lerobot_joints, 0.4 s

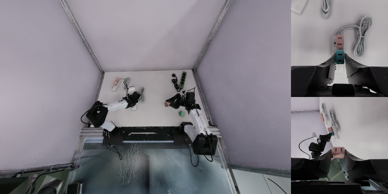R joints -3 49 30 -27 -42 53, 216 -185 161, 55 64 -53, -30 -44 -85, 41. L joints -43 87 45 -13 -37 -40, 301 144 77, 75 14 -65, 18 -98 0, 26. Camera -190 -9 958, 50 3 -86, 0 -100 -4
{"right_j1.pos": -3.0, "right_j2.pos": 48.8, "right_j3.pos": 29.9, "right_j4.pos": -27.4, "right_j5.pos": -42.3, "right_j6.pos": 52.7, "right_grip.pos": 49, "left_j1.pos": -42.5, "left_j2.pos": 86.6, "left_j3.pos": 44.6, "left_j4.pos": -13.3, "left_j5.pos": -37.3, "left_j6.pos": -39.9, "left_grip.pos": 32}

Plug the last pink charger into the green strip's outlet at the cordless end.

{"right_j1.pos": -3.1, "right_j2.pos": 48.7, "right_j3.pos": 29.3, "right_j4.pos": -25.5, "right_j5.pos": -43.5, "right_j6.pos": 53.1, "right_grip.pos": 33, "left_j1.pos": -42.5, "left_j2.pos": 86.6, "left_j3.pos": 44.6, "left_j4.pos": -13.3, "left_j5.pos": -37.4, "left_j6.pos": -40.0, "left_grip.pos": 14}
